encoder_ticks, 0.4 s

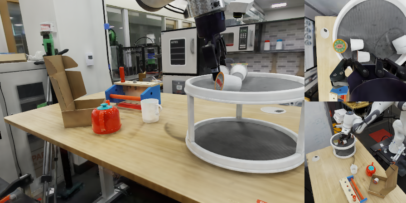R joints -1 13 -25 -117 4 144 -120, 579 -289 201, 19 -17 -97, -98 -4 -18, 66. Camera -15 -446 288, 80 54 -26, 54 -84 -6
2036,2197,1760,713,2090,3685,678,66

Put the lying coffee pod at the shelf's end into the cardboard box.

2034,2193,1764,710,2086,3683,690,5
